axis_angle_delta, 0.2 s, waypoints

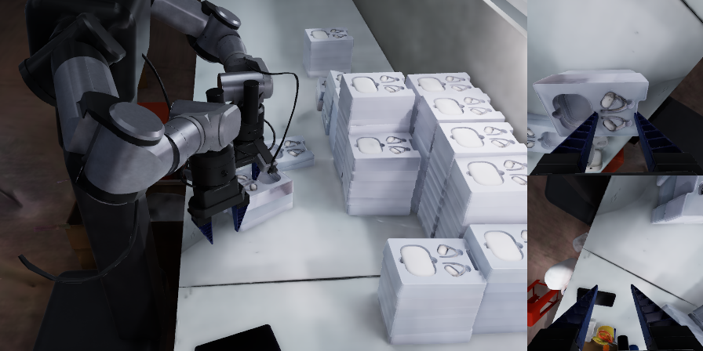R 231 -269 152, 1 1 -100, 86 51 1, 63. L 283 -37 97, -3 -9 -100, -85 -51 7, 64. Camera 266 -1056 935, 5 78 -62, 100 -7 0

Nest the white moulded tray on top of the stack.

right position: 0.0 0.0 0.0; gripper: 6.3
left position: -0.1 -0.2 -0.5; rotation: 0.96 -0.29 -0.02 2.0; gripper: 5.5
